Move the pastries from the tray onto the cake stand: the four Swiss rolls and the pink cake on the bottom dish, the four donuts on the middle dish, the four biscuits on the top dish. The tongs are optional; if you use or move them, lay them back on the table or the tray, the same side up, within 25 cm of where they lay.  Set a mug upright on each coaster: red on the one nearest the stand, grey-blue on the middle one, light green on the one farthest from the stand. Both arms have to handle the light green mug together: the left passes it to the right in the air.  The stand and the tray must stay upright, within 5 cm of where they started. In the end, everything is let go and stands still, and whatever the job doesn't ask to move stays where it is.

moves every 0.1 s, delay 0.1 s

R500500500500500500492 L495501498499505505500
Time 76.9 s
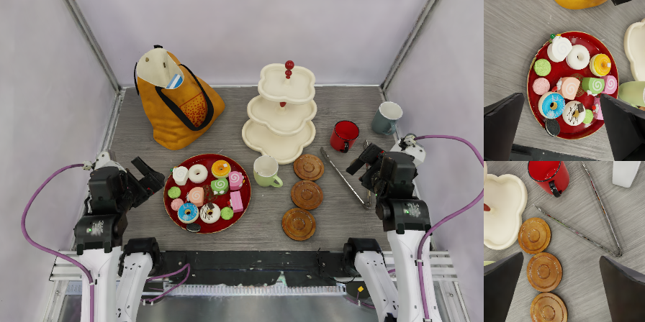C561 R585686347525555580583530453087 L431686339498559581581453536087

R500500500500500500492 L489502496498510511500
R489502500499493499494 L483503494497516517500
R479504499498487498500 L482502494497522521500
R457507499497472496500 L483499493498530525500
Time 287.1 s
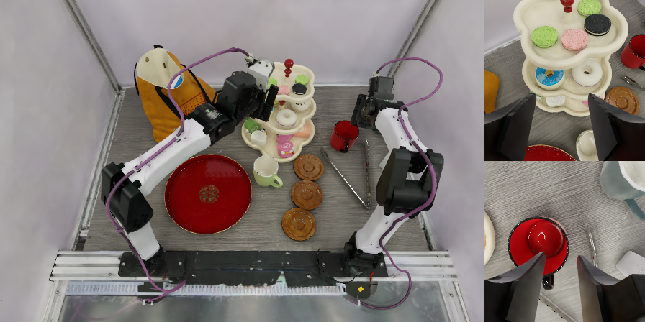C561 R599709404520578560595499469036 L507663390544538581588500452060

R504498502 L413520449491483503500
R503498501 L416527448490484504500
R503498500 L418532448490485505500
R503498500 L419536448489486505500
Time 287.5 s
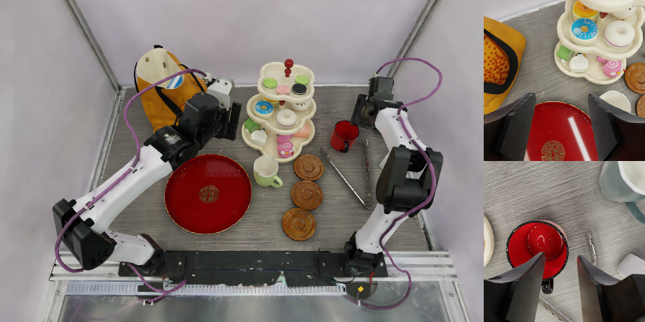C561 R599709405521577560595499469036 L481666375531544584594499465060

R502498500 L420539448488487505500
R501498500 L422543446487489505500
R500498500 L425545444485491505500
R501498500 L433545444484495504500
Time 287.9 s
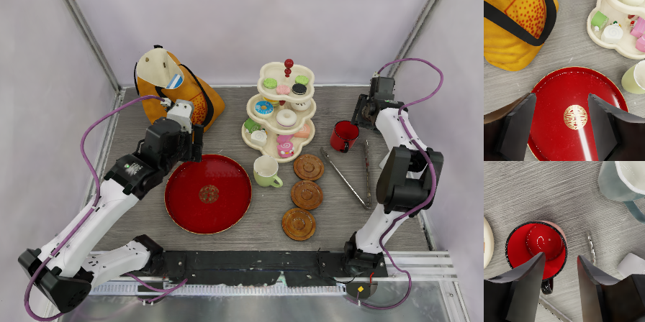C561 R600709405521577560594500467036 L455673361517549585598500481060

R501498500 L442543446483498503500
R501498500 L454538455485501503500
R500498500 L465534463487503502500
R500498501 L474528470490505501500
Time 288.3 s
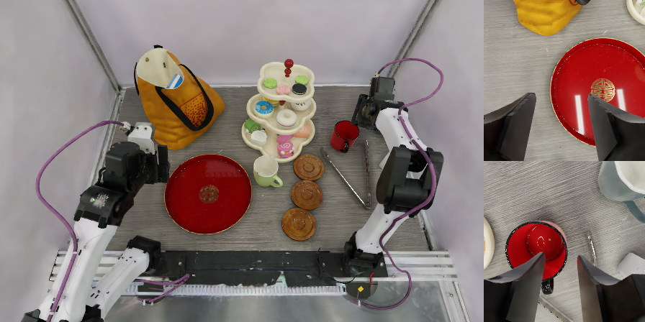C561 R600709405521577560594500467036 L435678348506554584600499493060

R500498501 L479526475491506500500
R500498501 L483523478492507500500
L486520480493507499500
L489520482494508499500
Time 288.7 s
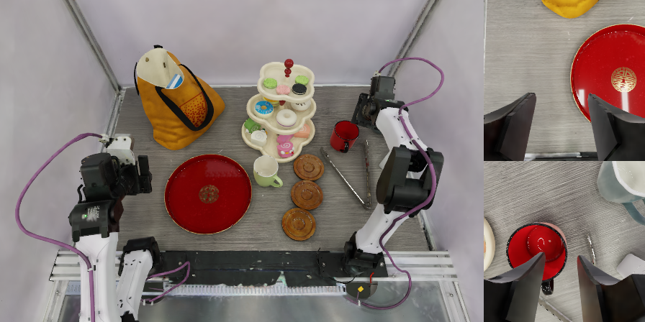C561 R600708405521576561594500467036 L423682342500558582600500500060

L490520483494508498500
L491519483495508498500
L493518484495509498500
R500500500 L487517486495503497500
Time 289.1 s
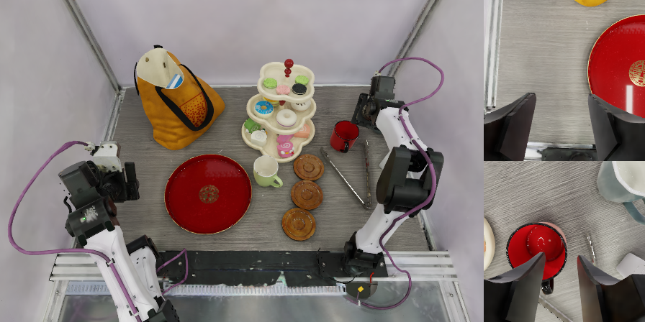C561 R600708405521577560594500467036 L414684337494560580600503506060

L482516489494496496500
L489512494496497495500
L500509498497501495500
L508507500499505496500
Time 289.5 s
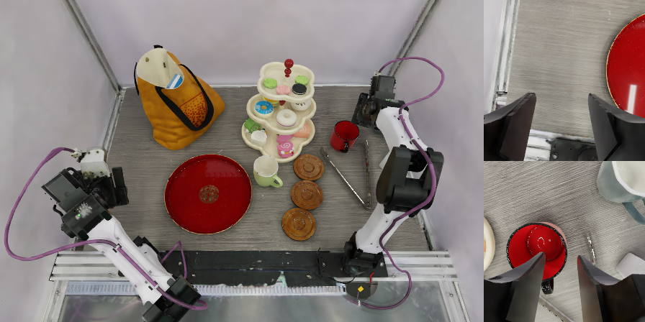C561 R600708405521577560594500467036 L407687335487564576599503514060

L510506501499505496500
L510506501499505495500
L510506501499505495500
L509505500499504496500
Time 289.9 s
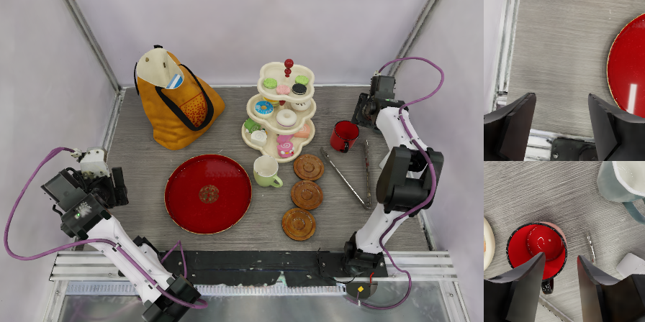C561 R600708405521577560594500467036 L408687335489564576599502512060

L507505500499503497500
L504504500
L502503500
L501503500
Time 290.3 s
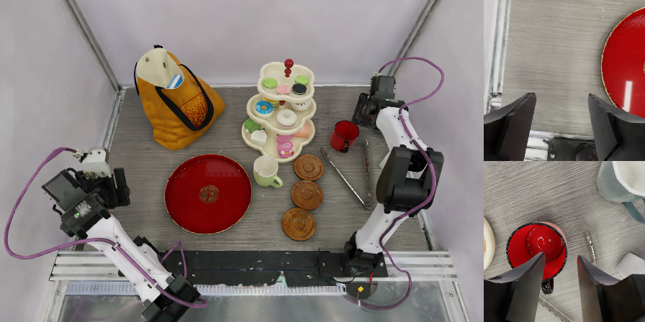C561 R600708405521577560594500467036 L409688335492564576599500510060

L501502500
hold
hold
hold
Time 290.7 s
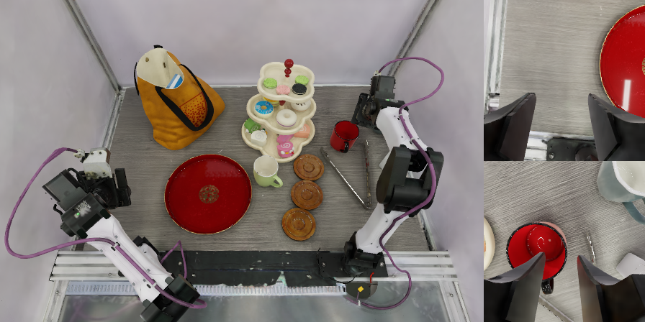C561 R600708405521577560594500467036 L410688335493565576600500509060

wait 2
R502512501501500499500
R504523503
R504534504
R504545502501500499500
R502543500
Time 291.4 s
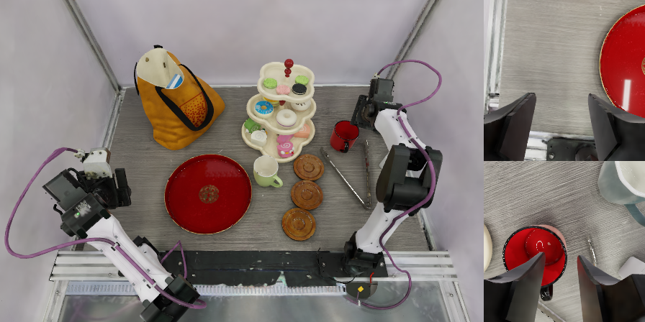C561 R601715406522577560594500466036 L410688335493565576600500509060

R501536499501500499500
R502520502
R502510504503500499500
R502506502
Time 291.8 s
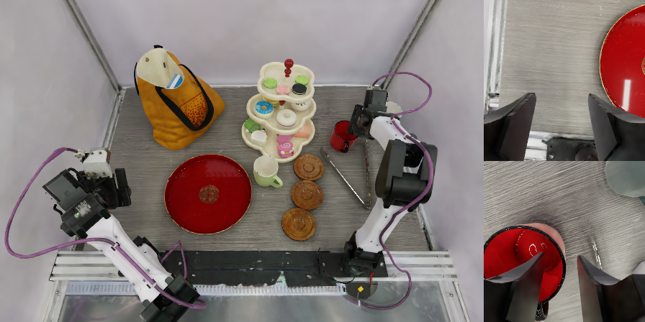C561 R601722406522577560594500466036 L410688335493565576600500509060

R501506499
R501507497
R501508496
R501507496
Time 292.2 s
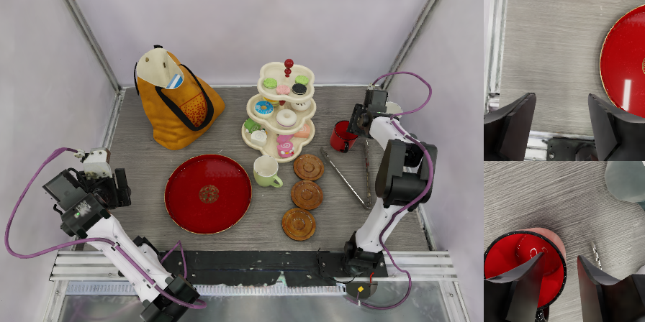C561 R601723406522576561594500466036 L409688335493565576600500509060

R501503498
hold
hold
hold
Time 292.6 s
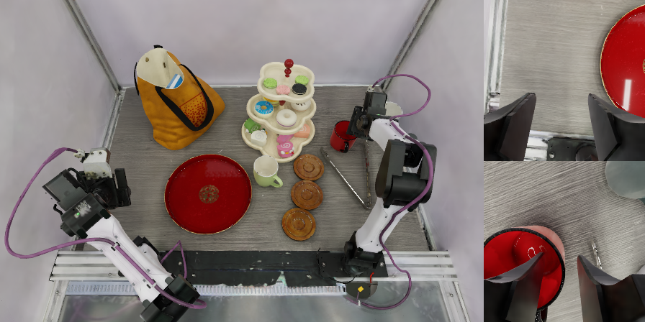C561 R601724406522576561594500466036 L409688335493565576600500510060

hold
hold
R500500499500500500464
R500500499500500500464
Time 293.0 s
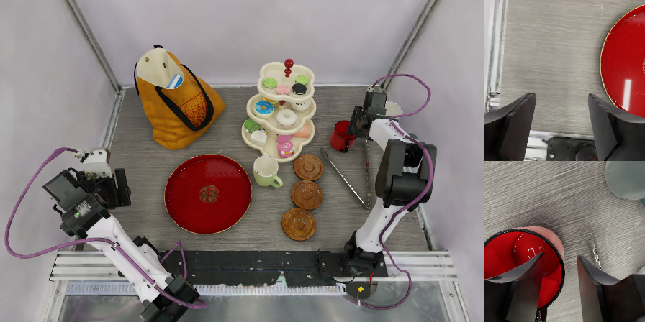C561 R601724406522576561594500466024 L409688335493565576600500510060

R500500499500500500477
R499499500500500500495
R499499500500500500495
R499499500500500500495
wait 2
R499492498499500500495
R499484497
R497471493496500501495
R496458489495499501495
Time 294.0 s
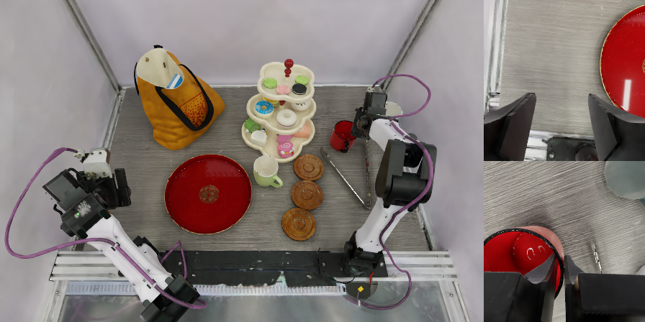C561 R601724405522577559594499466006 L409688335493565576600500510060

R487447486496494501495
R478437489502489501495
R462431486506480501495
R446429483509472502495
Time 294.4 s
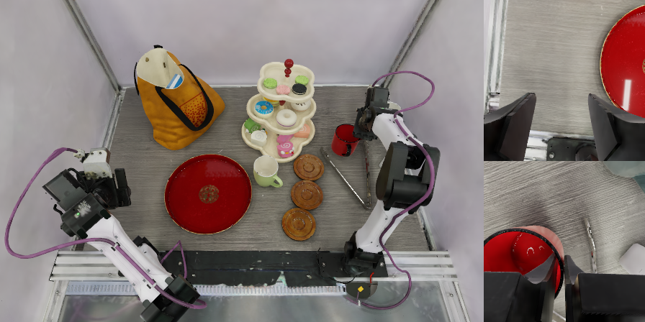C561 R599717398520583552596495471006 L409688335493565576600500510060

R433435479509466503495
R427446473507464504495
R432464473506466504495
R438478475506469504495
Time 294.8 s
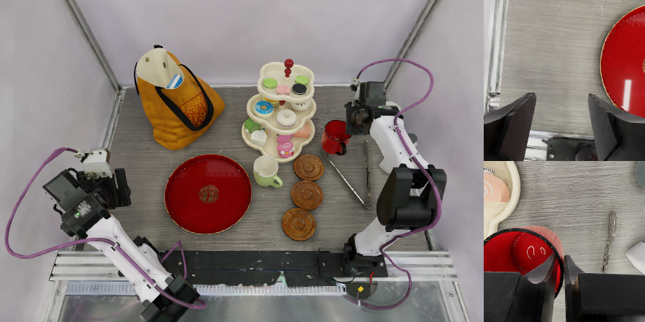C561 R581701391502579561600497502006 L409688335493565576600500510060

R449492483507475504495
R457496492509481504495
R468500503512487504495
R475500513515492505495
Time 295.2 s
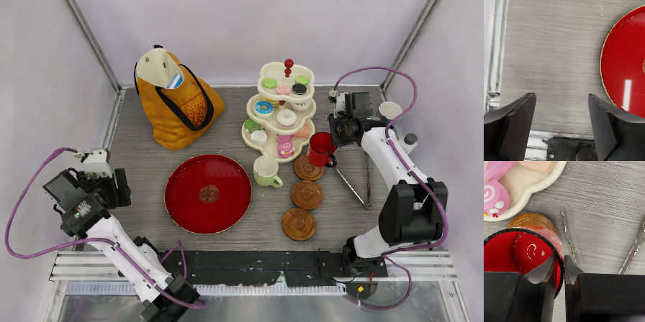C561 R569707383490581558598497521006 L409688335493565576600500510060

R483502509511495505495
R488503503506497505495
R488493504506497505495
R488486507507497505495
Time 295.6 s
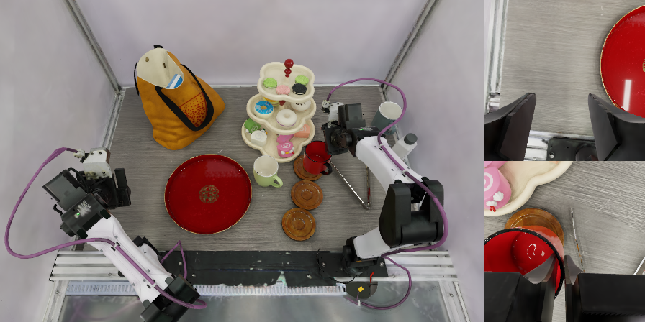C561 R568714381489581557597497523006 L409688335493565576600500510060

R488482509508497505495
R488480511508497505495
R488481510508497505495
R488481509508497505495
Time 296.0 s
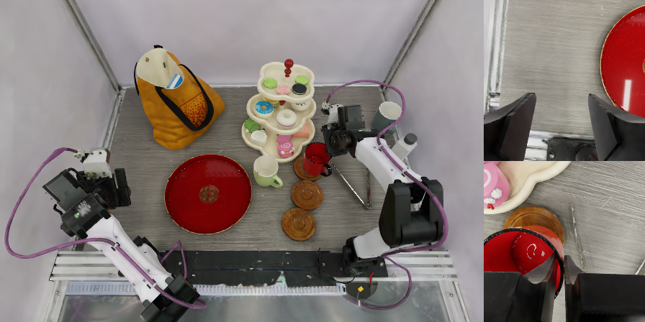C561 R568715382489581557597497523006 L409688335493565576600500510060

R489482509507497504495
R491484507506498504495
R495490506504499502495
R498494505
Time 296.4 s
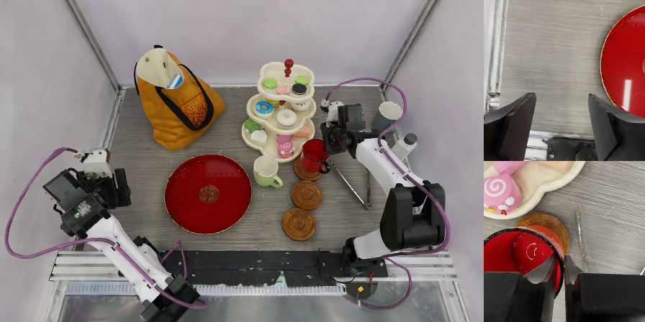C561 R566711383485578561597499525006 L409688335493565576600500510060

R500496504
R500497503
R500497503
R500497503
R500498502
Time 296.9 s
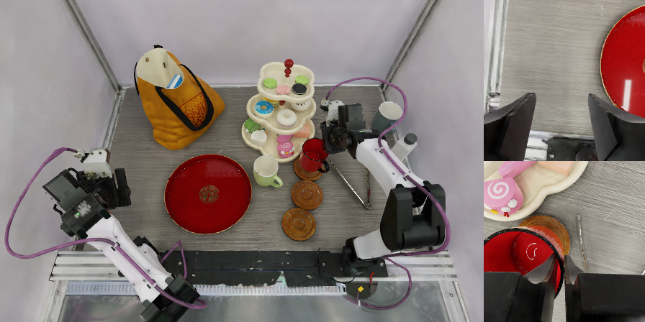C561 R565710383484577562597499526006 L409688335493565576600500510060

hold
hold
hold
hold
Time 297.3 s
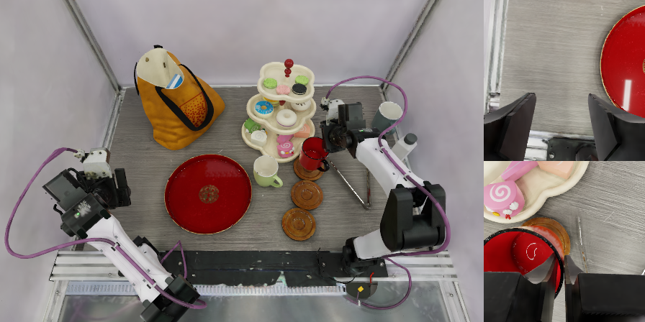C561 R565710384484576563597499525006 L409688335493565576600500510060

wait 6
R500511501
R498521502
R498528501
R499536499
R501539494496500500495
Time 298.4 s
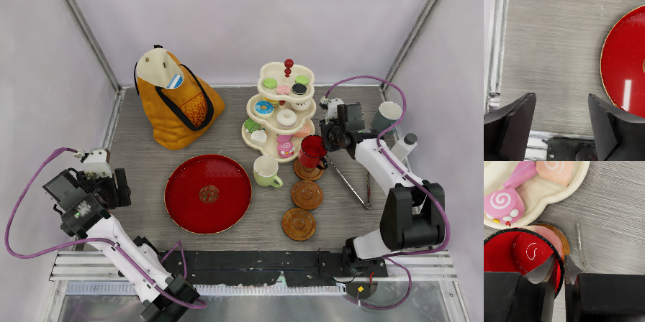C561 R564712386484574565597499525006 L409688335493565576600500510060

R501536493496500500495
R501526494
R501520495
R501516495
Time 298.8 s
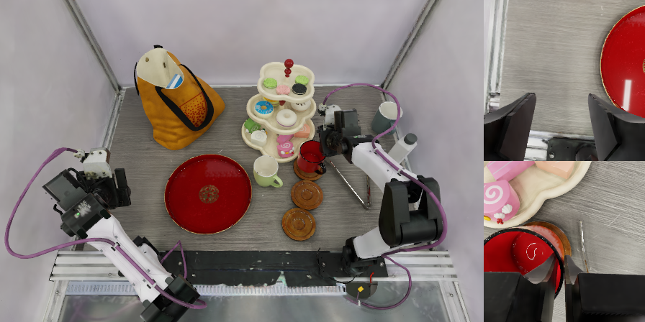C561 R564717385484575564597499525006 L409688335493565576600500510060

R501516494497500500495
R502517492496500500495
R502518491495500500495
R501517491495500500495
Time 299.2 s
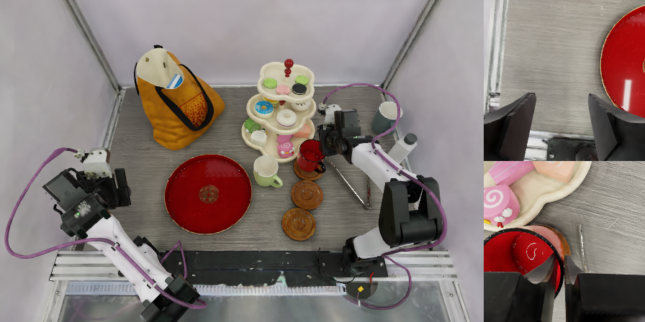C561 R564718385484575565597499525006 L409688335493565576600500510060

R501511494497500500495
R501505498
R500499500
hold
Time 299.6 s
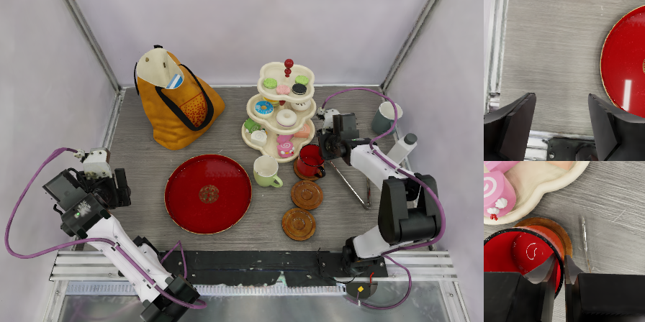C561 R565721384484576562597499525006 L409688335493565576600500510060

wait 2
R500499500500500500531
R500499499500500500531
R500499499500500500526
R501500497
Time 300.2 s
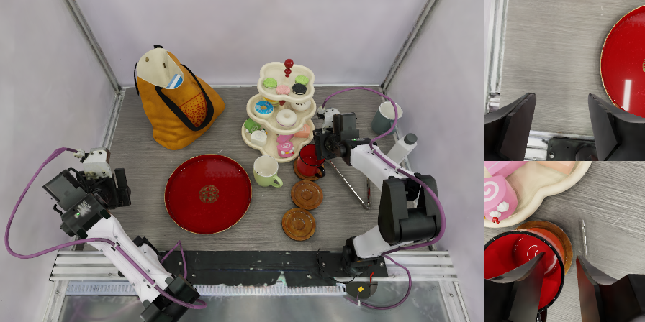C561 R564720385484575564597500525036 L409688335493565576600500510060

R502491494497500499500
R502482492496500499500
R503468488494500498500
R503454487493500498500
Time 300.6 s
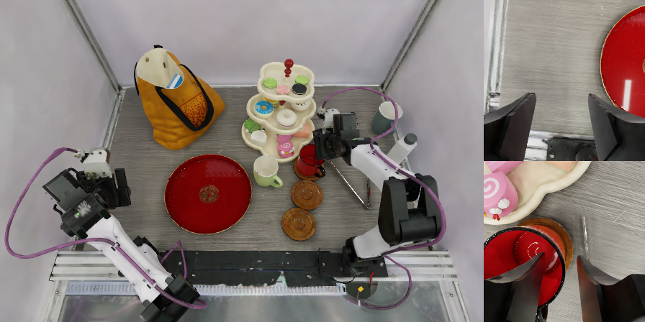C561 R564718384484577562597500525036 L409688335493565576600500510060

R507452493495500499500
R512459497496501499500
R527474511496502499500
R541483524497504499500
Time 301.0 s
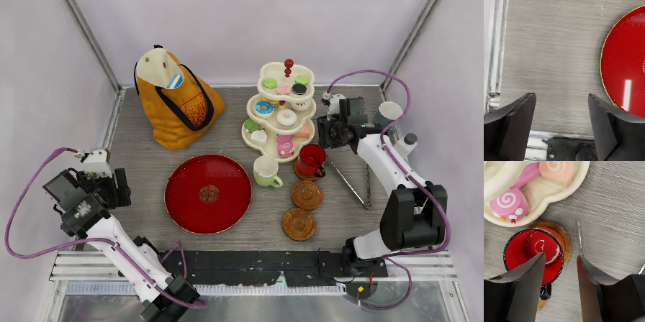C561 R566703386484576563597501524036 L409688335493565576600500510060

R558490538496507498500
R566498544494510498500
R570500544492511499500
R570499542492512499500
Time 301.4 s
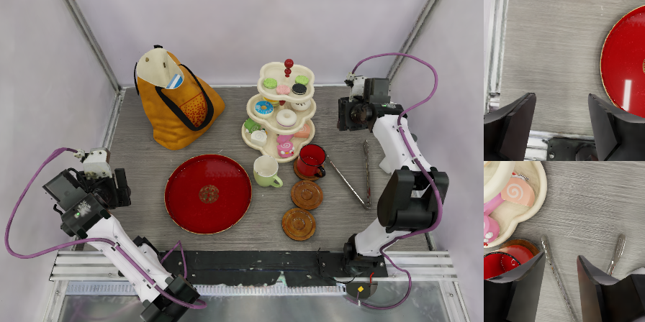C561 R586698401493575565600501510036 L409688335493565576600500510060

R567498539492512500500
R564499535492512500500
R555505527490511501500
R549510520488510501500
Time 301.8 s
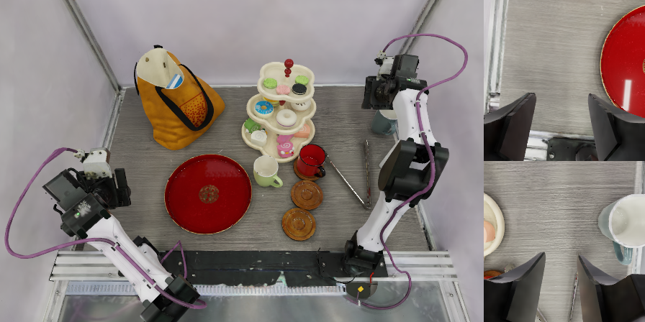C561 R608694417502575566600501495036 L409688335493565576600500510060

R543513524494508500500
R540514531501507498500
R527523519500505498500
R516526509499503498500
